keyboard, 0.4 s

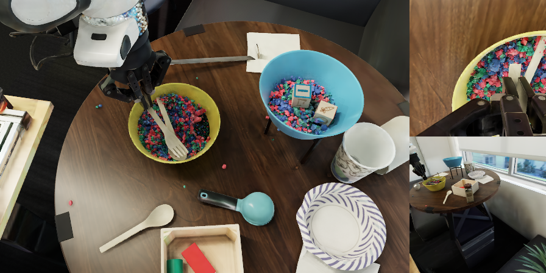R -108 565 357, 9 99 -13, 82 0 57, 8. Camera 668, 0 89 45, 100 0 0

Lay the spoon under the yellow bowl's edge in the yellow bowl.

> d9 f1 w13 e5 x8
